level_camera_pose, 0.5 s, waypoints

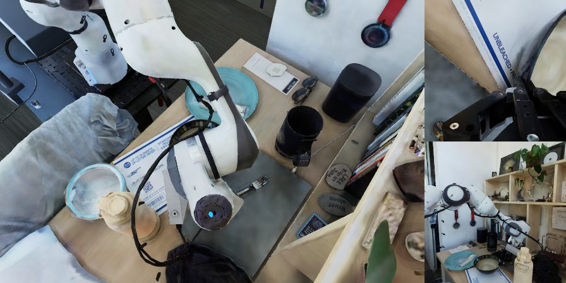R -28 776 279, -8 86 51, -12 -51 85, 6. Camera 826, 0 89 45, 100 1 0
R493694320492586551488449585006

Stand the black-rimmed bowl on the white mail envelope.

R493694320492586551488448585000
